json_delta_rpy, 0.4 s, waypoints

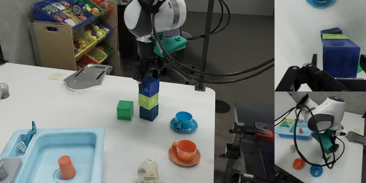R 502 -294 137, -1 0 -100, 44 90 -1, 77. Camera 340 492 569, 22 -84 -50, -97 -25 0

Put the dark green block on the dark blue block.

{"arm": {"position": {"x": 7.0, "y": 2.3, "z": 36.6}, "rotation": {"roll": 0.5, "pitch": 1.1, "yaw": 2.7}}}
